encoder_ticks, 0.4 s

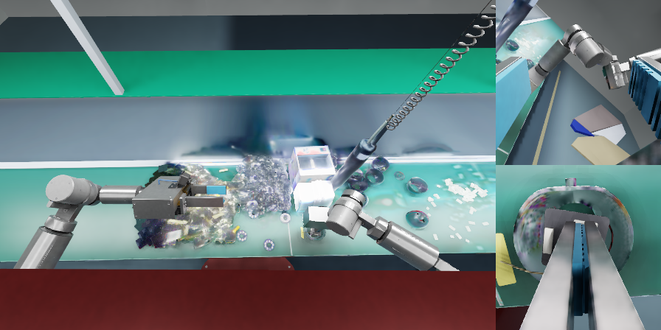R joints 113 -80 32 82 24 -88 -122, 244 -251 49, 0 0 -100, -7 -100 0, 0. L joints -80 -79 108 -116 -92 69 31, 245 68 366, 0 -100 0, -71 0 70, 58. Torso joints 333. Base. Head 0 60. Camera 59 1 834, 50 0 -87, 0 -100 0
3334,1132,2417,2983,2324,1051,655,0,1135,1148,3274,730,996,2838,2406,58,333,0,0,2048,2048,2733

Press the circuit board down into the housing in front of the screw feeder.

3333,1131,2415,2974,2323,1059,654,0,1135,1148,3274,730,996,2838,2406,58,333,0,0,2048,2048,2731
